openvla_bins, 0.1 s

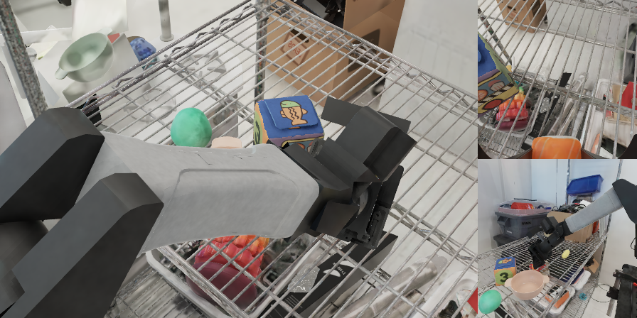R 128 80 711, 29 -1 96, 91 32 -27, 54. Camera 605, 0 -66 -75

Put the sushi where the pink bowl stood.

128 128 128 128 128 128 254
